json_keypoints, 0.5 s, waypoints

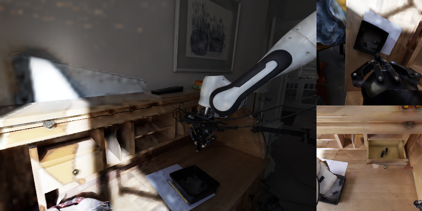R 567 95 187, 12 2 -99, 97 19 13, 10. Camera 179 679 539, 75 -63 -21, -65 -76 0
{"arm": {"points": [552.5, 92.5, 305.8, 552.9, 92.0, 184.9, 581.9, 97.8, 188.6]}}

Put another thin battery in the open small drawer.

{"arm": {"points": [571.9, -42.4, 386.4, 610.4, -51.0, 272.6, 623.2, -36.1, 277.6]}}
